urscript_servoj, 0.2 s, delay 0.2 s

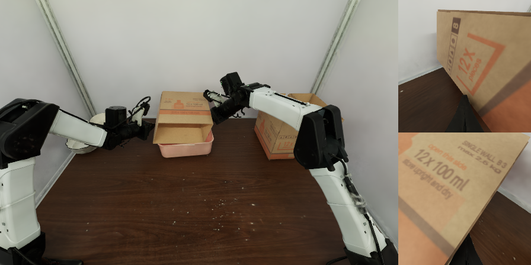R joints 30 141 134 -43 -11 -10, 529 -55 132, 45 49 -75, 71 -71 -3, 0. L joints -15 118 63 32 17 6, 521 208 95, 78 -51 -36, -54 -84 1, 0. Camera -113 -14 582, 77 2 -64, 2 -100 0
servoj([0.5273, 2.4628, 2.3408, -0.7468, -0.1977, -0.1714]) # right
rq_move(255) # right
servoj([-0.2638, 2.0574, 1.1083, 0.5639, 0.2906, 0.1132]) # left
rq_move(255) # left

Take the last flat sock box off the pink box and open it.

servoj([0.5992, 2.4199, 2.3280, -0.7115, -0.0321, -0.0237]) # right
servoj([-0.2316, 2.0962, 1.0504, 0.8316, 0.3672, 0.0739]) # left
